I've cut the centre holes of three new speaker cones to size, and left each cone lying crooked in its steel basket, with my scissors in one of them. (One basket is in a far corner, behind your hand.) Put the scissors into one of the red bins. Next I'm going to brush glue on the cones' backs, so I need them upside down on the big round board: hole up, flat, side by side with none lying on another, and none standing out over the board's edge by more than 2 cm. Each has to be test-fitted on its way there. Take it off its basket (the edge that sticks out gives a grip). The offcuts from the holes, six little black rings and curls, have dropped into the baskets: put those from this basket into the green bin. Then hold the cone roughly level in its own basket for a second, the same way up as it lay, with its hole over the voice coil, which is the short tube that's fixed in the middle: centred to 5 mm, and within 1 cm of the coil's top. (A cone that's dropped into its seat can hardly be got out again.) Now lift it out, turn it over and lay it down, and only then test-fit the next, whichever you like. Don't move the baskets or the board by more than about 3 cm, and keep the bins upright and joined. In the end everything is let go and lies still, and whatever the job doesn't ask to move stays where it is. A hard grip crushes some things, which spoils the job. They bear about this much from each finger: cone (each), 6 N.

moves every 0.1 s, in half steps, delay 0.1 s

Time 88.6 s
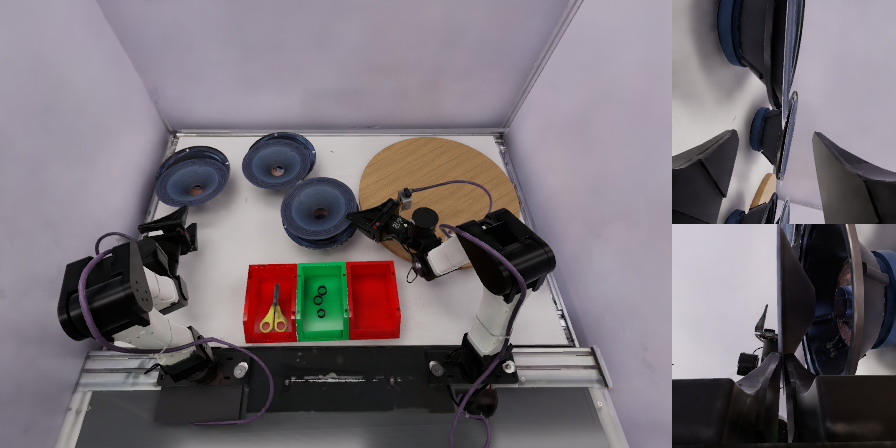C560 R509683364421510561510599496002 L403690366479523595495403522058

L499474498516502506500
L499474498516502506500
L501474497514502507500
L501470497514502507500
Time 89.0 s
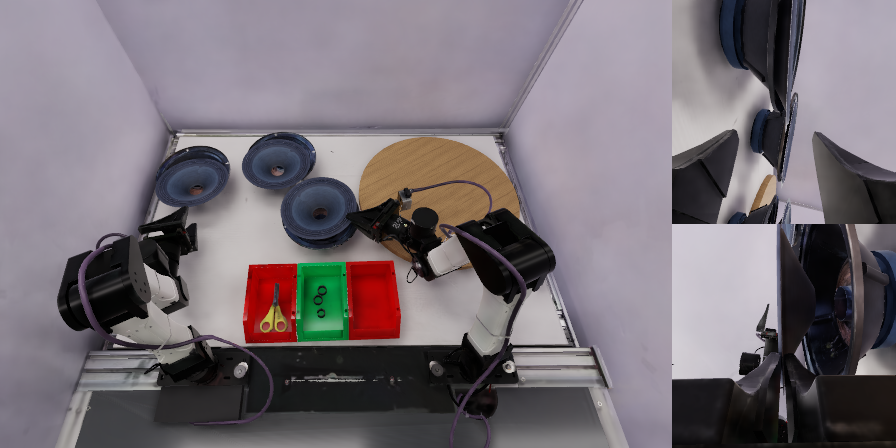C560 R509683364421510561510599496002 L402690366478522595495402522058

L501468497514502507500
L500470496513502505500
L502470495513502505500
L502472495513502505500
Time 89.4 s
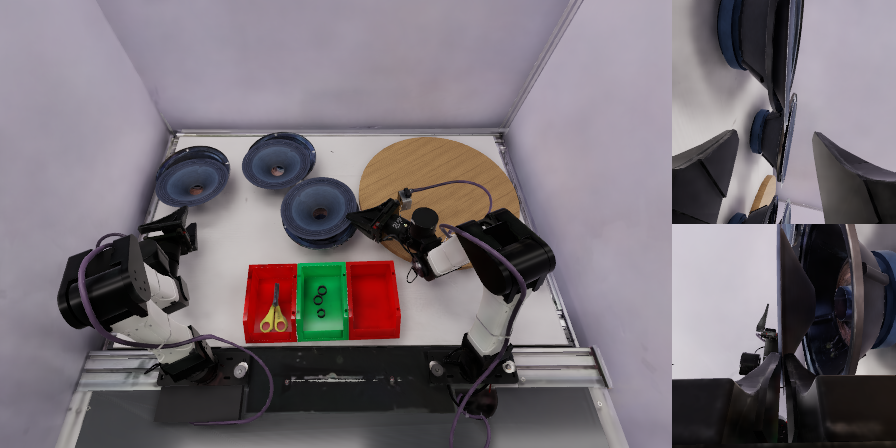C560 R509683364421510561510599496002 L402689366478520596496402520058

L503476497510502504500
L502480499508502503500
L501488502
L500494500
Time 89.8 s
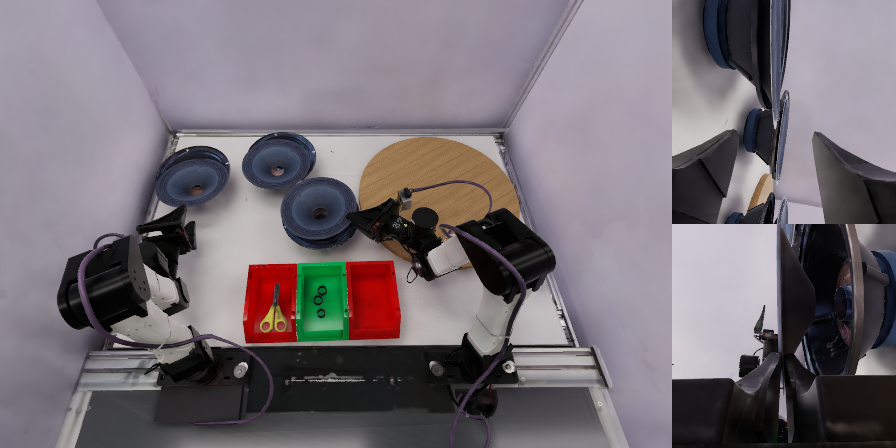C560 R509683364421510561510599496002 L402687366479516596498401516058

hold
hold
hold
hold
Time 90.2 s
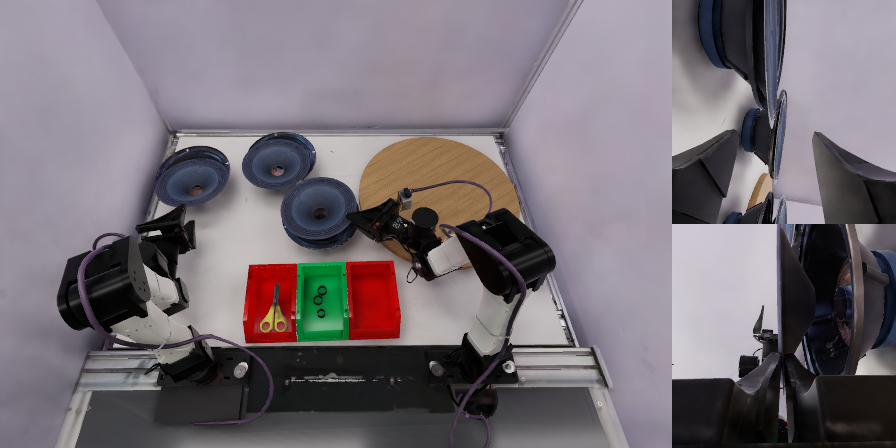C560 R509683364421510561510599496002 L402686366479515597498401515058

hold
L500504500
hold
R502506499
R502508499 L500504500
R502514499
R504516498
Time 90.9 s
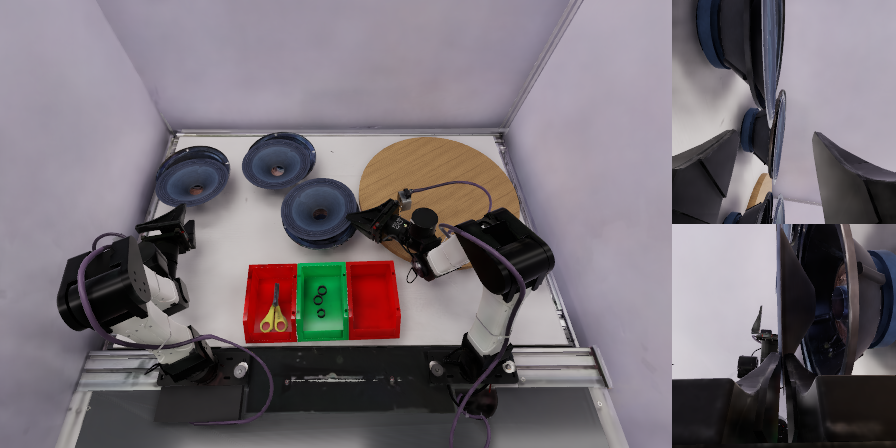C560 R509685364421512560510599494002 L403686366479515597498401515058

R504514498
R504510498
R504506498505502502500
R505506496506502504500
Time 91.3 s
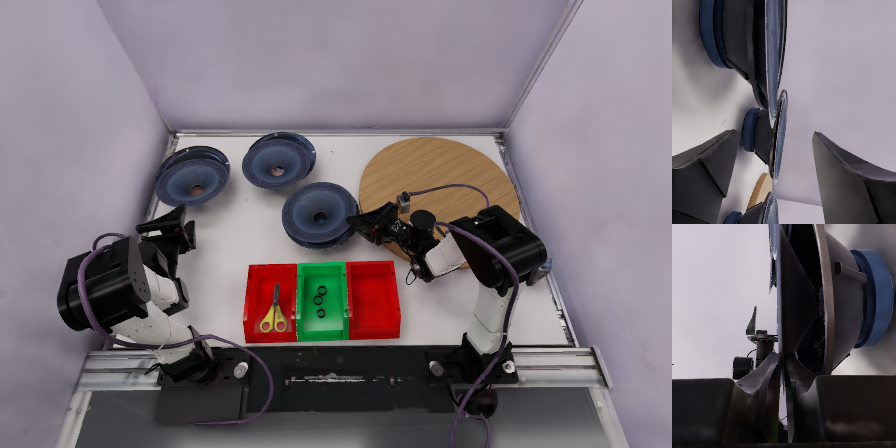C560 R509688364421512560511599494002 L403686366479516596498401516058

R505506496505502502500
R504508494
R504506494
R506508493
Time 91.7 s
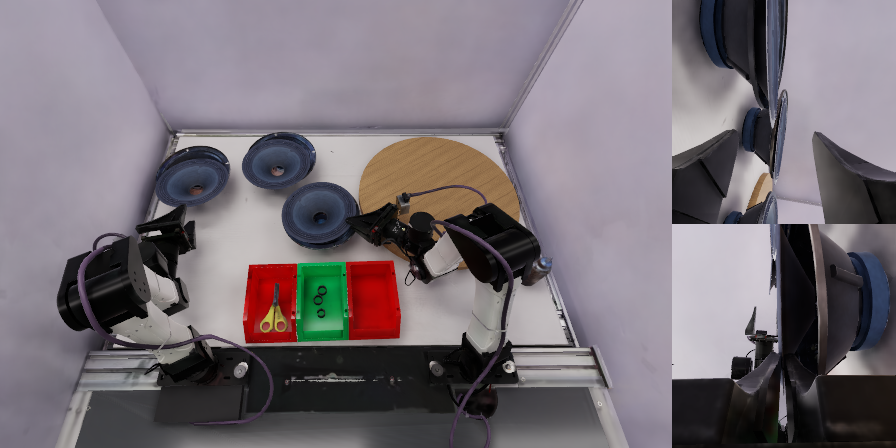C560 R509689364421511561510599496002 L403687366479516596498401516058

R505508491
R505508491
R505508491
R505508491
